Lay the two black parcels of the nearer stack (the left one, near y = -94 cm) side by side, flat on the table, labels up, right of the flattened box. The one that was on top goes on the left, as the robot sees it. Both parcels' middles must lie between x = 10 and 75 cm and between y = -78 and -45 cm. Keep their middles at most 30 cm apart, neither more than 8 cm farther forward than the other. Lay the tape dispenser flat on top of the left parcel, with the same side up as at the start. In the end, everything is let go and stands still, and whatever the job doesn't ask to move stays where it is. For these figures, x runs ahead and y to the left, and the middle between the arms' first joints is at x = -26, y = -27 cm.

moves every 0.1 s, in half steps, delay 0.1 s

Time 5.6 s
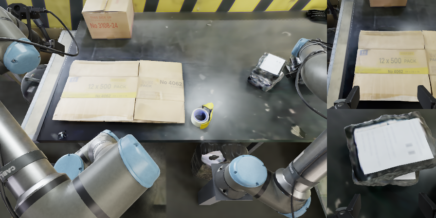C559 R669705423473591532576500565087 L390633386499587549600501501087

R500506500
R500508500
R500506500
R500504500
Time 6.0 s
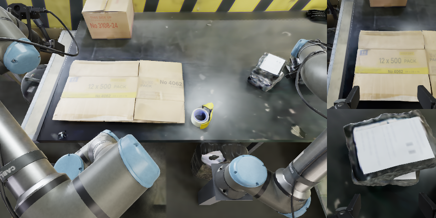C559 R669706423473591532576500565087 L390633386499587549600501501087

R500504500
R500506500
R500506500
R500506500
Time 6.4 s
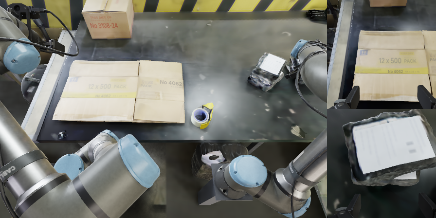C559 R669707423473591532576500565087 L390633386499587549600501501087

R500506500
R498506499
R498506499
hold
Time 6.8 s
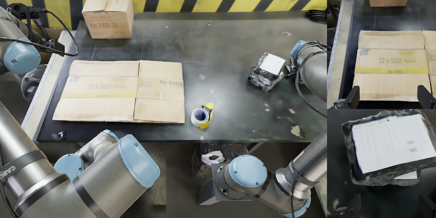C559 R669708423473591532576500565087 L390633386499587549600501501087

R500504500
hold
R500506500
R500506500
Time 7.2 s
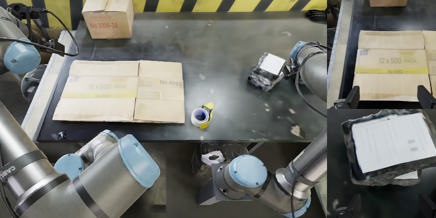C559 R669709423473591532576500565087 L390633386499587549600501501087

R500506500
R500506500
R500506500
R500506500
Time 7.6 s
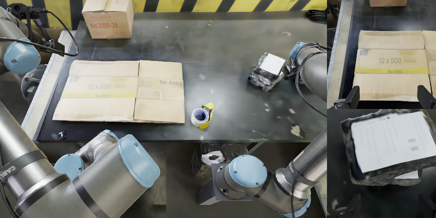C559 R669710423473591532576500565087 L390633386499587549600501501087

R500504500
R500506500
R500506500
R500506500
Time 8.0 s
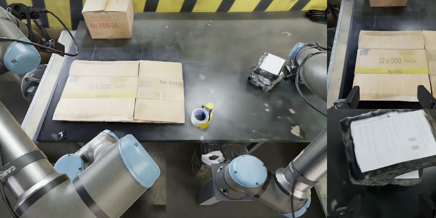C559 R669711423473591532576500565087 L390633386499587549600501501087

R500506500
R500506500
R500504500
R500504500
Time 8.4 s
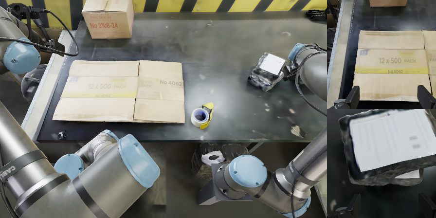C559 R669712423473591532576500565087 L390633386499587549600501501087

R500504500
R500506500
R500506500
R500506500
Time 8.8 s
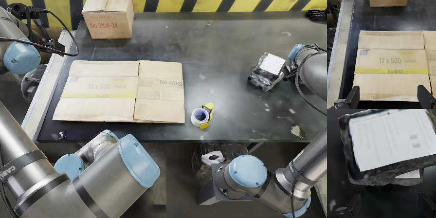C559 R669713423473591532576500565087 L390633386499587549600501501087

R500506500
R500506500
R500504500
hold
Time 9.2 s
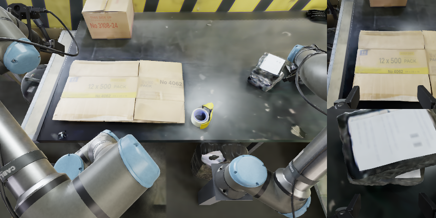C559 R669714423473591532576500565087 L390633386499587549600501501087

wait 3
R500502500 L505502502
R500506500 L513504506500502500500
R498518499502502501500 L539514516501508498500
R498528499 L562524524501514498500
R498540499 L592534533501520498500
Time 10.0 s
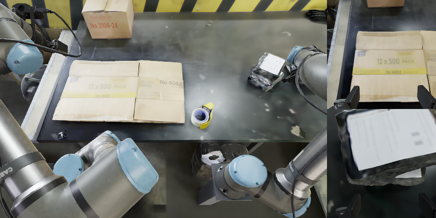C559 R669716423472591532576500565087 L395634388500587549600501498087

R500548500 L607540540503524499500
R498552499 L621544544503526497500
R497552501 L621544544503526497500
R497546503 L622544545502526496500
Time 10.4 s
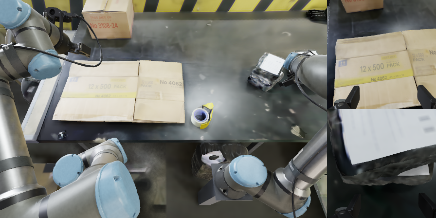C559 R669724423472590533576500565087 L415641395509586550598500483087

R495542506 L621546544501526498500
R491534509 L621546544501526498500
R490530513 L621544544501526498500
R487522518500498500500 L622544547502526496500
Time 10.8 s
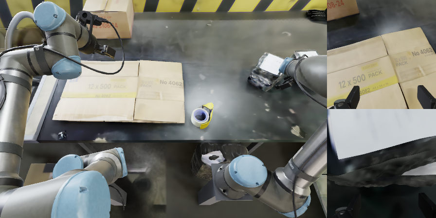C559 R668732424472590533576500565087 L437649403518585549594499466087

R486518522500494500500 L622544545503526497500
R485508528500488500500 L622542545503526497500
R483504532500486500500 L622544545503526497500
R481500537500482500500 L622544547502526496500
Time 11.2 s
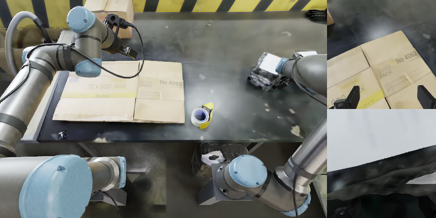C559 R666735428471590531573500568087 L459657411528584546587498451087

R479500541500478500500 L622544545503526497500
R476498544500474500500 L622542545503526499500
R472500547500474500500 L621542542503526499500
R468500545500476500500 L622542545501526498500
